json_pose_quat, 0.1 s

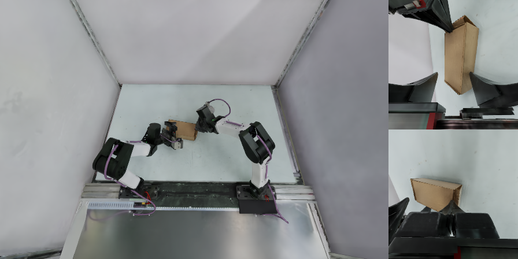R 365 5 60, 53 34 -77, -9 -89 -45, 0. L 341 133 69, 55 -69 -46, -59 6 -80, 88. Camera -179 2 985, 50 2 -87, 1 -100 -1
{"right": {"position": [0.365, 0.005, 0.060], "rotation": [0.212, -0.936, 0.105, -0.262], "gripper": 0.000}, "left": {"position": [0.341, 0.133, 0.069], "rotation": [0.061, -0.450, 0.727, -0.515], "gripper": 0.088}}

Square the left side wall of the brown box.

{"right": {"position": [0.371, 0.004, 0.099], "rotation": [0.215, -0.930, 0.106, -0.278]}}
